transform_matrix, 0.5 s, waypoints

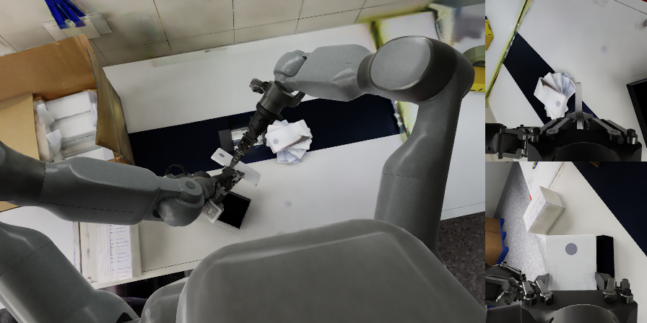R 370 -30 206, -50 62 -61, 55 -32 -77, 72. L 323 -44 218, 29 -54 -79, -51 61 -61, 10. Camera 113 -4 1081, 28 -5 -96, -19 -98 0
right matrix: 0.669 0.549 -0.502 0.370 0.722 -0.316 0.616 -0.030 0.179 -0.774 -0.608 0.206; gripper: 0.072
left matrix: -0.809 -0.512 0.288 0.323 -0.578 0.608 -0.543 -0.044 0.103 -0.606 -0.789 0.218; gripper: 0.010

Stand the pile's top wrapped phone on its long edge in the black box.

right matrix: 0.661 0.556 -0.504 0.371 0.730 -0.319 0.604 -0.034 0.175 -0.767 -0.617 0.208; gripper: 0.089
left matrix: -0.811 -0.509 0.288 0.323 -0.576 0.609 -0.545 -0.044 0.102 -0.608 -0.787 0.218; gripper: 0.000
